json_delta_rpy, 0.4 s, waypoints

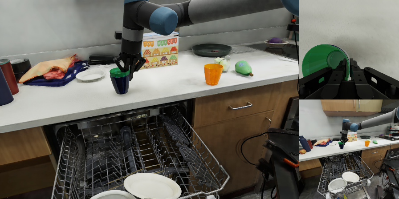R 847 -173 74, 24 -3 -97, -68 -72 -14, 6. Camera 452 462 343, 39 -80 -46, -91 -41 -5

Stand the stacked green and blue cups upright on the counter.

{"arm": {"position": {"x": -0.6, "y": 0.4, "z": -7.6}, "rotation": {"roll": 0.2, "pitch": 0.5, "yaw": 0.0}, "grip": 0.00}}
